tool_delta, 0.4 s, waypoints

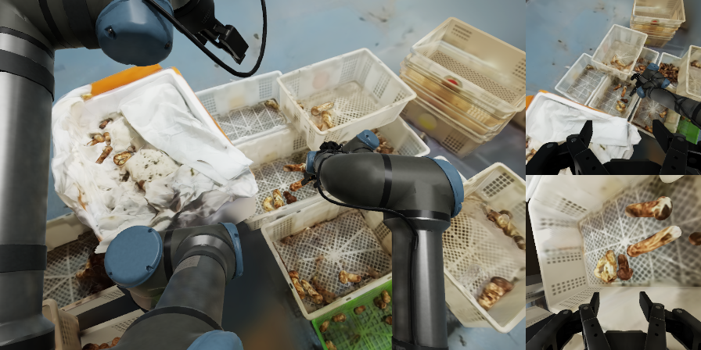R 185 1086 621, -55 83 -7, 82 56 14, 64. L -77 394 527, 29 88 38, 79 1 -61, 88. Camera 1250, 0 85 52, 100 0 0

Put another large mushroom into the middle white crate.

R468430425485515555501 L500500500
